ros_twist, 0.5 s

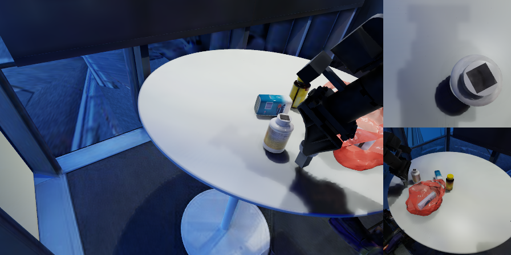R 410 135 70, 48 17 -86, 33 -95 -1, 36. Camera 280 522 371, 65 -42 -64, -52 -86 4

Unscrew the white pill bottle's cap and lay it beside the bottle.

twist: {linear: {x: 0.001, y: 0.001, z: -0.052}, angular: {x: 0.00, y: -0.02, z: -0.12}}
gripper: {position: 0.000}
